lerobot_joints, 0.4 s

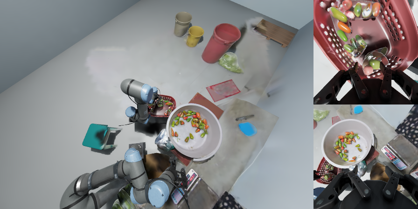R joints -73 -54 -113 -77 83 14, 371 -268 904, 45 -1 -89, 0 -100 0, 88. L joints -28 -106 -149 -18 87 103, 267 404 424, 1 -7 -100, -67 -74 4, 73. Camera 256 -32 1633, 2 30 -95, 100 -9 0
{"right_j1.pos": -73.3, "right_j2.pos": -54.4, "right_j3.pos": -112.7, "right_j4.pos": -77.5, "right_j5.pos": 82.6, "right_j6.pos": 14.4, "right_grip.pos": 100, "left_j1.pos": -27.9, "left_j2.pos": -106.1, "left_j3.pos": -149.4, "left_j4.pos": -17.6, "left_j5.pos": 87.4, "left_j6.pos": 103.2, "left_grip.pos": 83}

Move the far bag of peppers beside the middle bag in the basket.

{"right_j1.pos": -73.3, "right_j2.pos": -54.4, "right_j3.pos": -112.7, "right_j4.pos": -77.5, "right_j5.pos": 82.6, "right_j6.pos": 14.4, "right_grip.pos": 100, "left_j1.pos": -19.5, "left_j2.pos": -110.5, "left_j3.pos": -153.8, "left_j4.pos": -4.4, "left_j5.pos": 90.0, "left_j6.pos": 132.7, "left_grip.pos": 83}
